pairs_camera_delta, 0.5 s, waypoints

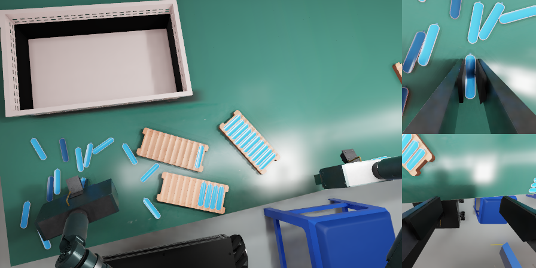R 324 103 730, -12 22 97, 98 -12 15, 80. L -284 128 737, -28 -22 93, 92 -34 20, 12. Camera 797, 15 -20 -97

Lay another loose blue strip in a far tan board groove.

R: position x=+0 y=+0 z=+0 | L: position x=+34 y=-15 z=-29 rotation rx=-1.0 ry=+1.5 rz=+3.5 grip=-4
